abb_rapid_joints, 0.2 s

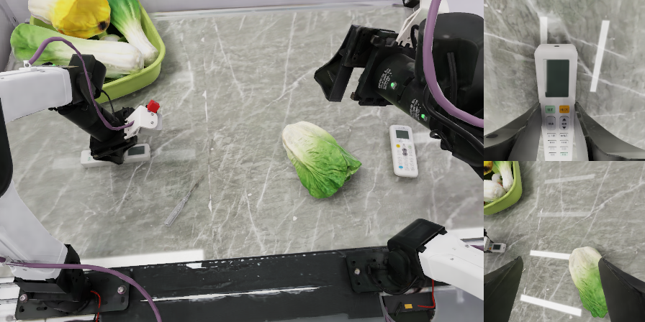R joints 29 45 55 -32 11 26, 249 -182 294, 89 27 -36, 15 -93 -33, 86. L joints -8 101 59 -45 22 78, 297 243 20, 1 -38 -93, -100 -7 1, 35. Camera -130 9 715, 48 -4 -87, -8 -100 0
T_ROB_R: MoveAbsJ [29.0,45.4,55.2,-32.1,11.1,26.1], vmax, fine, tool0;
T_ROB_R: g_MoveTo 86.2;
T_ROB_L: MoveAbsJ [-7.5,101.2,58.9,-44.7,22.0,78.4], vmax, fine, tool0;
T_ROB_L: g_MoveTo 34.6;

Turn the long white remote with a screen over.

T_ROB_L: MoveAbsJ [-7.4,100.4,58.8,-44.9,21.9,78.5], vmax, fine, tool0;
T_ROB_L: g_MoveTo 20.9;
